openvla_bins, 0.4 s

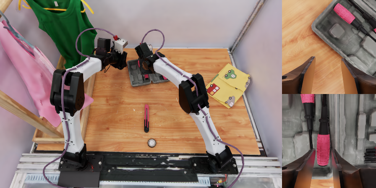R 32 -131 1003, -6 -11 99, 99 -13 5, 28. L -106 -183 981, 52 -24 82, 79 52 -34, 41. Camera 854, -2 -51 -86

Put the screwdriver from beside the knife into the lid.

127 132 140 129 127 128 79 128 128 128 128 128 128 120
